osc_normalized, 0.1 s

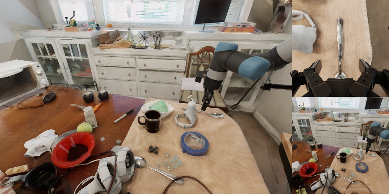R 475 -186 63, 9 2 -100, 14 -99 0, 77. Camera 437 448 451, 45 -73 -52, -85 -52 -1

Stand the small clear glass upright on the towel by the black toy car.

[-0.028, 0.156, 0.093, -0.011, 0.071, 0.024, -0.81]
